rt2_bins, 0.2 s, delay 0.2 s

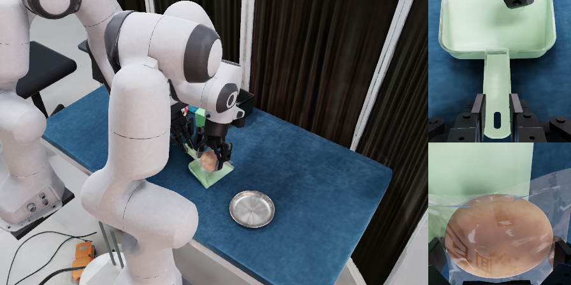R 392 -114 68, -35 -3 -93, -13 -99 8, 79. L 427 12 37, -8 -59 -80, -99 14 -1, 18. Camera -305 -687 1016, 57 45 -69, 62 -79 0

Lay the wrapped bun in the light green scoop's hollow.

0 128 128 127 128 128 129 18 128 128 128 128 128 128 254
